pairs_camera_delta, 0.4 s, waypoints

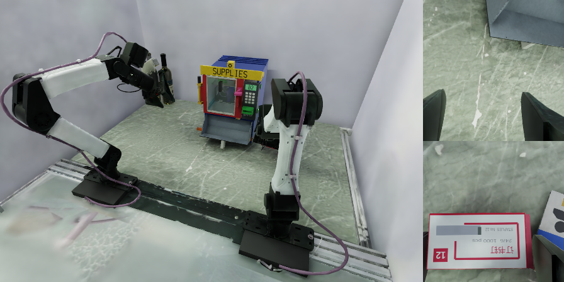R 260 11 1007, 40 6 91, 87 30 -40, 73. L -178 -159 902, 53 18 83, 83 -31 -46, 56. Camera 627, 0 -82 -58

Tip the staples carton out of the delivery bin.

R: position x=+6 y=-41 z=+38 rotation rx=+6.5 ry=-6.2 rz=-6.6 grip=-15 | L: position x=+0 y=+0 z=+0 grip=+1
